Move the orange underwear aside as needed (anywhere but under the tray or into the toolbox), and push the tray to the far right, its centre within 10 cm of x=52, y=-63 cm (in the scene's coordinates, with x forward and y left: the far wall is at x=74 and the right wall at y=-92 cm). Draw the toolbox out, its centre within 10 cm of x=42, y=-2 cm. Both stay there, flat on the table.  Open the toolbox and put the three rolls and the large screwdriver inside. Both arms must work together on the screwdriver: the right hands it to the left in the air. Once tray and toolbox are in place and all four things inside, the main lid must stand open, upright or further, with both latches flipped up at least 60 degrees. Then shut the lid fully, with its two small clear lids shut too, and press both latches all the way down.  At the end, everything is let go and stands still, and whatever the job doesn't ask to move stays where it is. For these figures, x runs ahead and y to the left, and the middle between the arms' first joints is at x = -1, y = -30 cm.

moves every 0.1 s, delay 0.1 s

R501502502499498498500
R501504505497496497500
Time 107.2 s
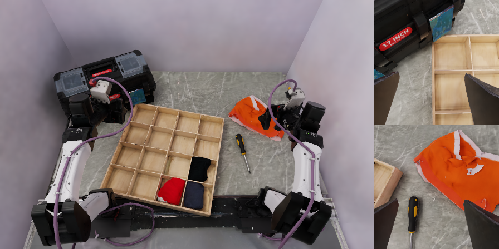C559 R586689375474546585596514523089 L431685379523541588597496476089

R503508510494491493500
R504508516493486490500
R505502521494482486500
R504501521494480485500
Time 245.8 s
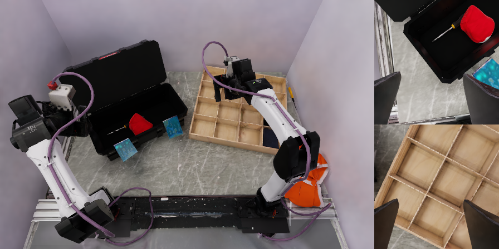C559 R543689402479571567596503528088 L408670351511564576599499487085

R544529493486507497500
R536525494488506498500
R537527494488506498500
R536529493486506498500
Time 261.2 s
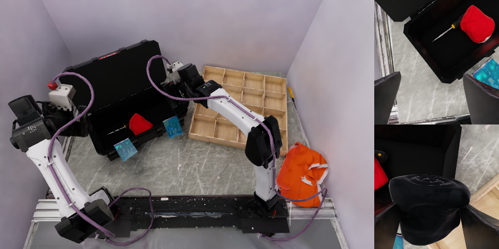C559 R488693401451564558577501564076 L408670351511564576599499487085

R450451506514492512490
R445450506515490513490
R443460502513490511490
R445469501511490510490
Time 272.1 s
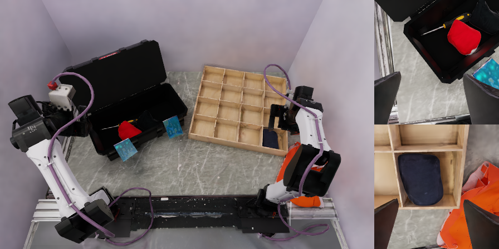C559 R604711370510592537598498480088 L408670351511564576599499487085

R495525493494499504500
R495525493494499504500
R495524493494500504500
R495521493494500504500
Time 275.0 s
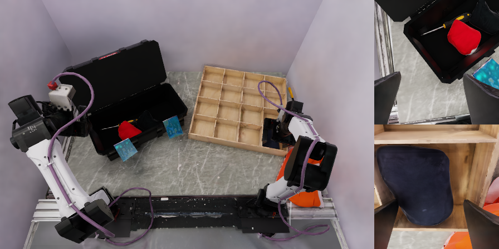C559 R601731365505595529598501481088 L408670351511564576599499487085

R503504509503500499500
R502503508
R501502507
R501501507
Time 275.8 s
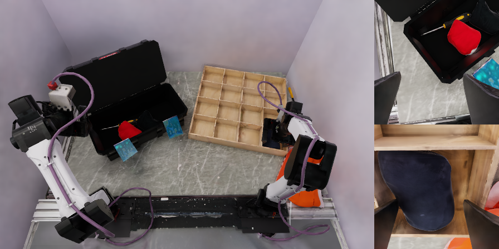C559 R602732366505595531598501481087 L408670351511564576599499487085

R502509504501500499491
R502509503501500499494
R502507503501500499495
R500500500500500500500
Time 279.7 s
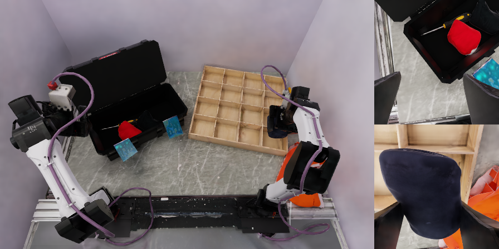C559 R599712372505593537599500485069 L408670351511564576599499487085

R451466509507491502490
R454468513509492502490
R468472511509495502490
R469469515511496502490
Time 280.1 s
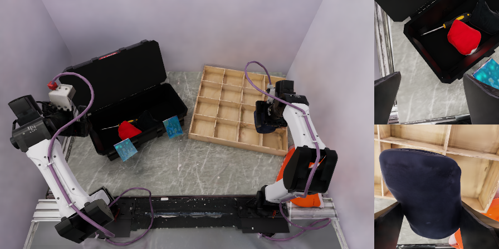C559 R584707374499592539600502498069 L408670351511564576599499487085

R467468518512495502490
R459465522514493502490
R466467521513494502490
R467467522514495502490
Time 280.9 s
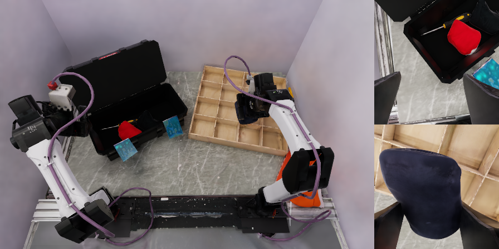C559 R564700382489587549599504514069 L408670351511564576599499487085

R467472524512495502490
R459470526514493502490
R466471522513495503490
R465471522513495503490
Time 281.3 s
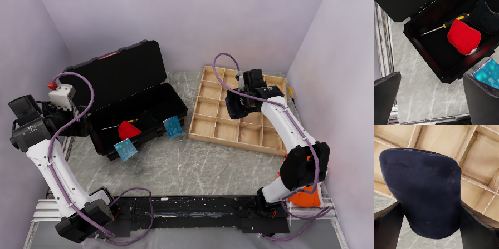C559 R554697387485583553597504523069 L408670351511564576599499487085

R465469524513495503490
R457467527514493503490
R464470523513494503490
R464470521513494504490
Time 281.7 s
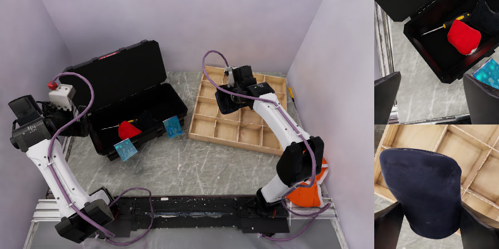C559 R544694391480580557595503530069 L408670351511564576599499487085

R463469521513494504490
R455466524514493504490
R462469520512494504490
R462470518512494504490
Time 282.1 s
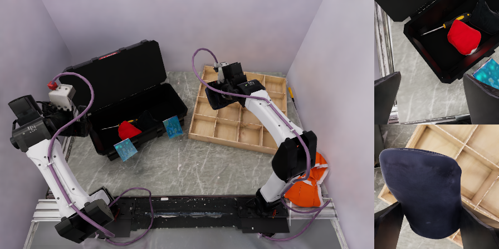C559 R533691396474576560593502537069 L408670351511564576599499487085

R462471517512494504490
R453469518513493505490
R460471515512494505490
R459471514511494505490
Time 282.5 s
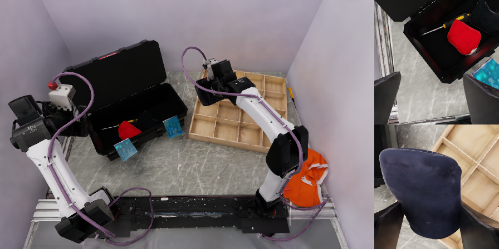C559 R522690399469572561590502544069 L408670351511564576599499487085

R459471514511495505490
R452469516512494506490
R459472512511495505490
R459473510511495506490
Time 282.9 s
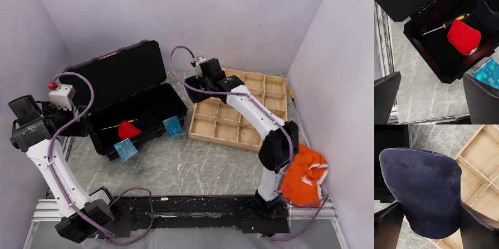C559 R511689402463569562587502549069 L408670351511564576599499487085

R458471511511495506490
R451468514512494507490
R458469511511495507490
R458473509510495506490
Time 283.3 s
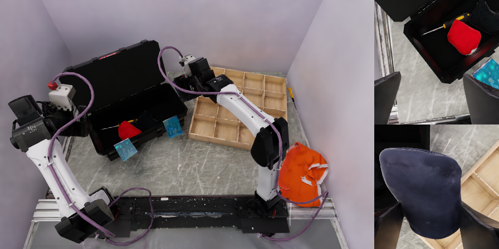C559 R500688404458566563584501555069 L408670351511564576599499487085

R458475509509495506490
R452473511510494507490
R450483508508494505490
R452493504506494504490
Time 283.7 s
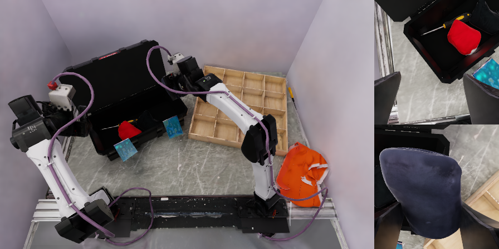C559 R488688407453562563581501559069 L408670351511564576599499487085

R462494503505495503490
R471503502503497501490
R477508501502498500490
R479510500501499500490
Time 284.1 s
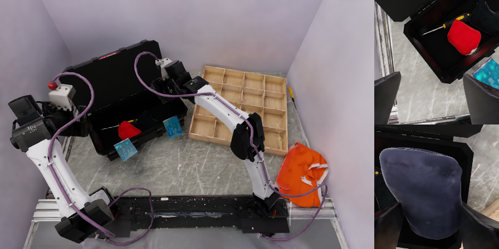C559 R478695407451564559578501563069 L408670351511564576599499487085

R480516499500499499490
R480519499499500499490
R483515499500500499490
R485516500499501499490
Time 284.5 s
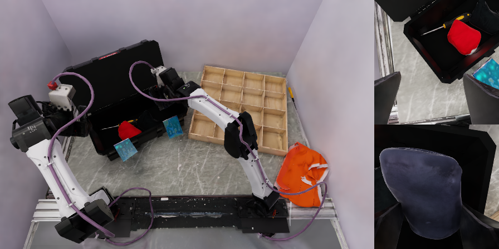C559 R474710406455571554577500564069 L408670351511564576599499487085

R487517500499501500490
R488506501
R489508500500501501490
R490507501500501501490
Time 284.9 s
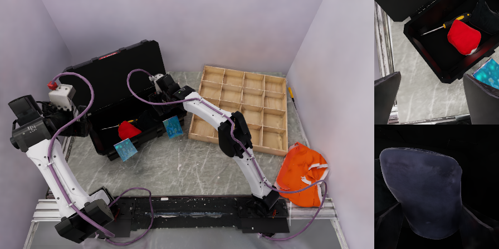C559 R474719406458575551577500564069 L408670351511564576599499487085

R490505501
R489506501500501501490
R489502501
R488499502502500502490
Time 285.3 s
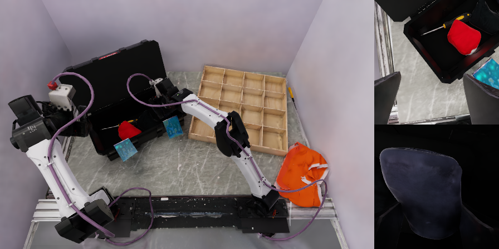C559 R474727405460578548577500564069 L408670351511564576599499487085

R488496502502500503490
R488494502502500503490
R488491502503500503490
R488489503503500504490
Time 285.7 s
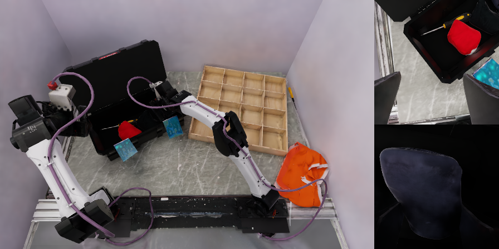C559 R475731405462580546577500564069 L408670351511564576599499487085

R487488503503500504490
R487490503503500504490
R487491502502500503490
R488490502502500503490
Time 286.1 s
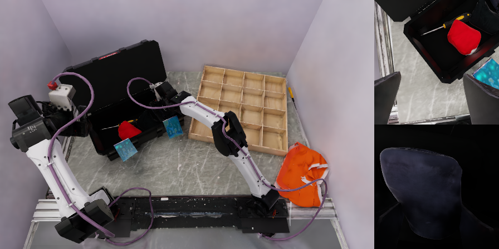C559 R475733405462580546577500564069 L408670351511564576599499487085

R488490502502500503490
R490490500502500503490
R490490500502500503490
R490490500502500503514
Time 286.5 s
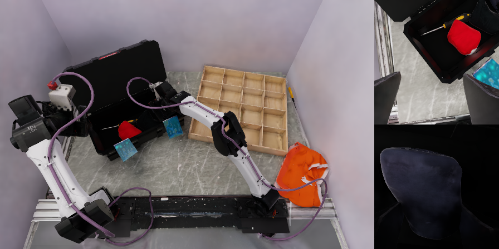C559 R474733406462580547577500564069 L408670351511564576599499487085

R490490500502500503512
R491490500502500503511
R493490501
R496492503
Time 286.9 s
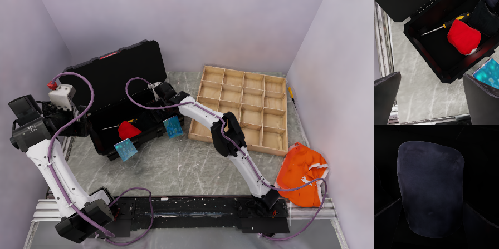C559 R472732405461579547577500564080 L408670351511564576599499487085

R498493502
R499496501
hold
hold
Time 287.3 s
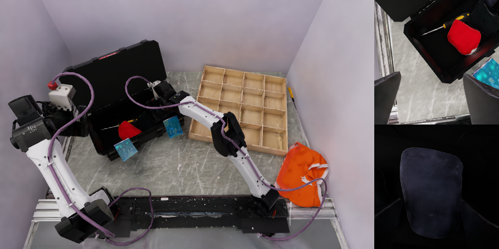C559 R471730406460578548577501564080 L408670351511564576599499487085

hold
R502490500501500500500
R502482500502500501500
R504461500505500503500
R506440500507500505500
R509419500509500507500
R509429499508500506500
R513430498508500506500
R519436498507500504500
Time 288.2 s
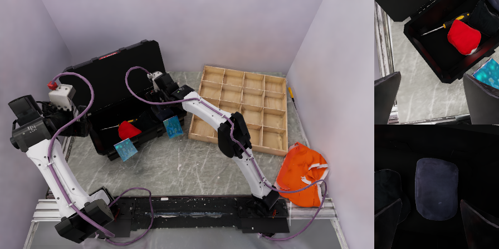C559 R471712406454570554577501564080 L408670351511564576599499487085

R525436498506500504500
R530437492507501504500
R532439485508502505500
R534455474509503505500
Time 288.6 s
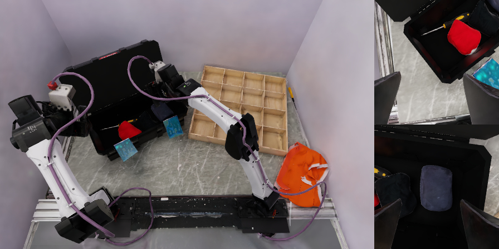C559 R474696404450564559577502563080 L408670351511564576599499487085

R529467468510505506500
R522480473510505505500
R514485470510506506500
R510489467510506507500
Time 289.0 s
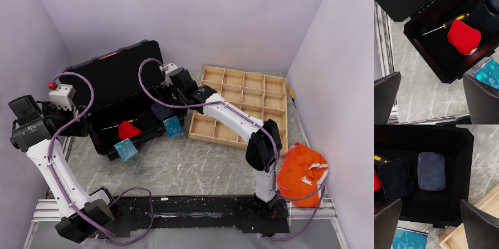C559 R483688395451558564579500561080 L408670351511564576599499487085

R513493462509507507500
R515490461510508508500
R515486463511509510500
R517487464511509510500
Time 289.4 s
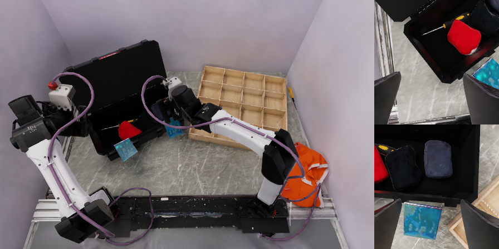C559 R486689381451553570581499558080 L408670351511564576599499487085

R518491464511510509505
R518494465511510509505
R517497467510510508500
R517508472511510509500
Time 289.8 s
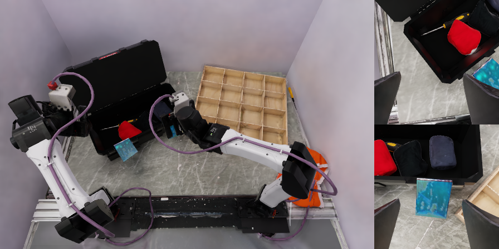C559 R489688367451542577584499554084 L408670351511564576599499487085

R516517476512510510500
R514517487510509508500
R510518496510507507500
R506512505510506509500
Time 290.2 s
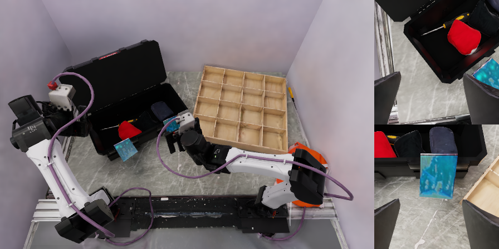C559 R492694357453533582587499550085 L408670351511564576599499487085

R505517506509504508500
R503522504508503504500
R501520503507502502500
R502513502506501501500
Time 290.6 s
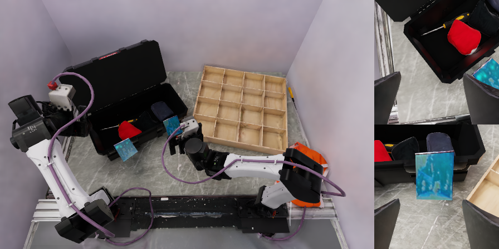C559 R493699358454524586589503546085 L408670351511564576599499487085

R504511502506501501500
R505511502505501500500
R505515502504501499500
R505517501504500497500
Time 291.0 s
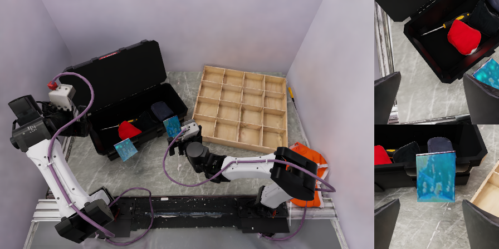C559 R492701359454518587589505546085 L408670351511564576599499487085

R505517500503500497500
R505516500503500497500
R506513500502500497500
R506511499502500496500
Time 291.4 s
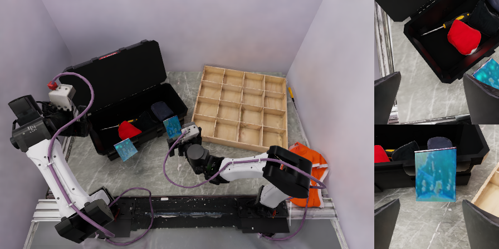C559 R492703359454515587589505546085 L408670351511564576599499487085

R507510499501500496500
R507510499501500495500
R507512499501500494500
R507512499501500494500
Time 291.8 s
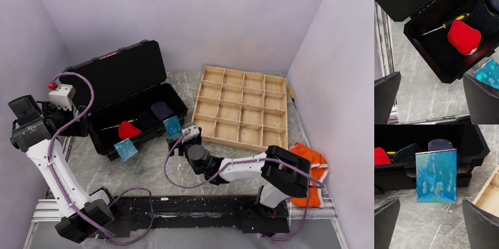C559 R492703359454514588589506546085 L408670351511564576599499487085

R506511499500501495500
R504507500500501496500
R502503500
R501502500
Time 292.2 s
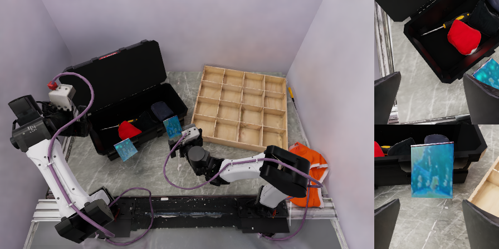C559 R493706359455515588589502546085 L408670351511564576599499487085

R500502499
R500502499
hold
hold
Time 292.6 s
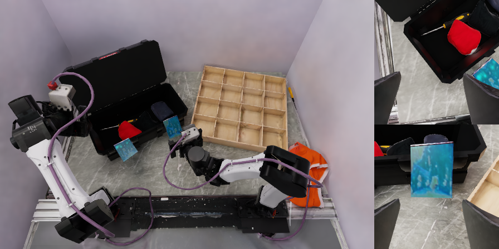C559 R493706359455515588589501545085 L408670351511564576599499487085

hold
R498505504502500501500
R495508508505500503500
R491508515506500504500
R489502521506500505500
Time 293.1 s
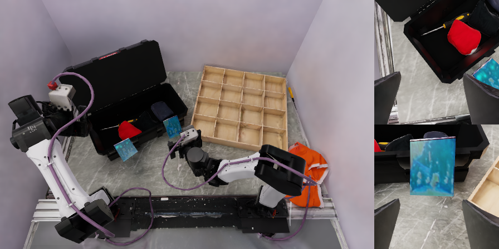C559 R493710360455516588589499546085 L408670351511564576599499487085

R487490525506500507500
R485481528505499508500
R483477524505498509500
R483476519504498508500
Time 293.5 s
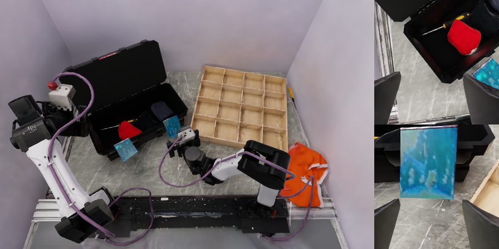C559 R491715365456515589589497545085 L408670351511564576599499487085

R487480512503498507500
R490483509503498506500
R492484508503498505500
R493485508503499505500
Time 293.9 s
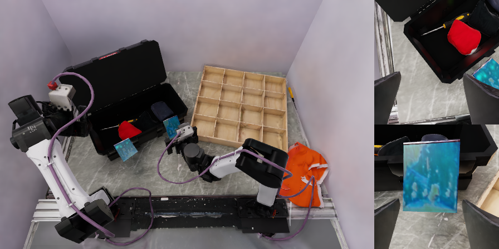C559 R489713367455513588589498545085 L408670351511564576599499487085

R493484508503499505500
R493484508503499506500
R494485507502499505460
R496489504502499504460
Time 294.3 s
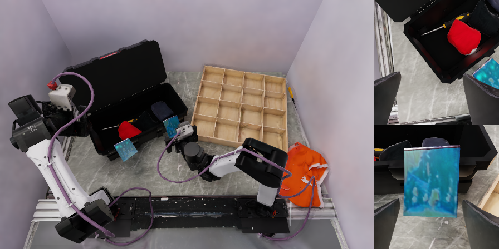C559 R489711368455511589589499546079 L408670351511564576599499487085

R497495501501499502471
R498496500500499502480
R498496500500499502480
R498496500500499502480
R497494499499500501490
R496493497497502500490
R495490494493504497490
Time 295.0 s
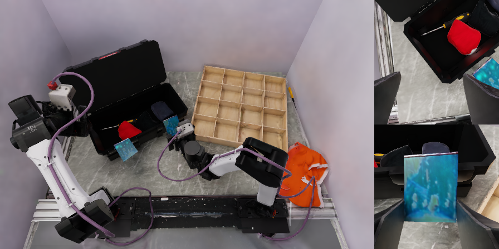C559 R488710369455510589589500545066 L408670351511564576599499487085

R495487492489507495490
R496487488485508493490
R497488485484510492490
R498489484483510492490
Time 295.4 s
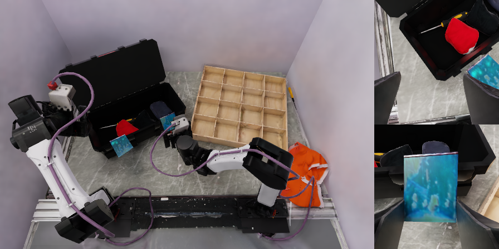C559 R485706369459519589591499542066 L408670351511564576599499487085

R500490484483511492490
R504493485486510493490
R507496486489509494490
R509500487493508496490
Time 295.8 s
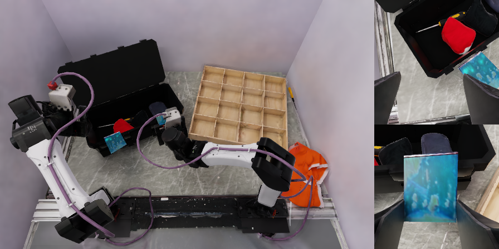C559 R482702368465534588593499537066 L408670351511564576599499487085

R510501490496507497490
R510500493499506498490
R509498495500506499490
R509497496501506499490
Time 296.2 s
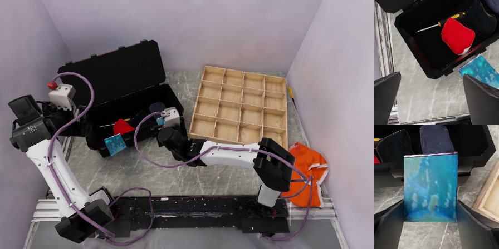C559 R482703366468539586593499536066 L408670351511564576599499487085

R508497497501505499490
R508495498502505499490
R507493500502505499490
R507492502503504499521
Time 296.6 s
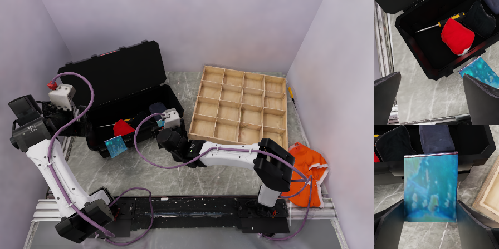C559 R482704364469542585594499535066 L408670351511564576599499487085

R507491504503504499521
R506491505503503500519
R502498501
R499506499498497499500
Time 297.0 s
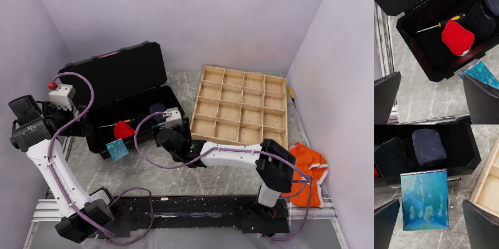C559 R485699365474537589596499528085 L408670351511564576599499487085

R498510499498497498500
R497510498498497498500
R497510498498496498500
R497510498498497499500
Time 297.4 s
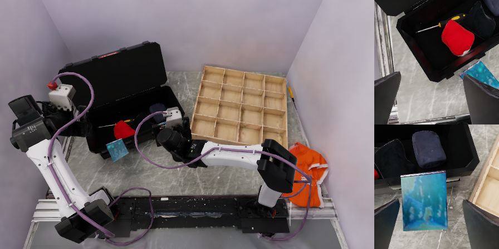C559 R484699365474537589596498529085 L408670351511564576599499487085

R498509498498498499500
R499509498
R501509499
R502509499
